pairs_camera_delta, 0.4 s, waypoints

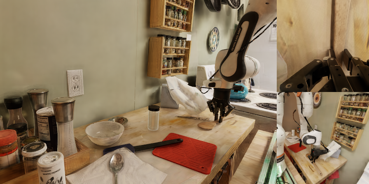R 408 140 853, 0 97 25, 59 20 -78, 20. Camera 336, 3 -97 -23

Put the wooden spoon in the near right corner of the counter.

position x=-1 y=-1 z=+0 rotation rx=+0.2 ry=-0.6 rz=+0.3 grip=+19
